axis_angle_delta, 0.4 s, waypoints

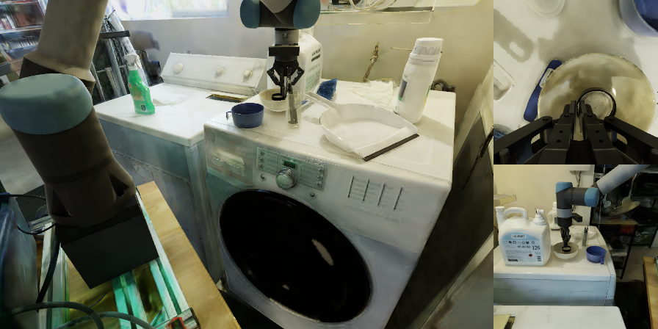R 631 203 63, 0 0 -100, -72 69 0, 4. Camera 77 -495 337, 40 74 -54, 86 -51 -5

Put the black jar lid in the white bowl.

position: 0.4 0.2 -2.8; rotation: 0.10 -0.91 0.40 0.2; gripper: 0.0
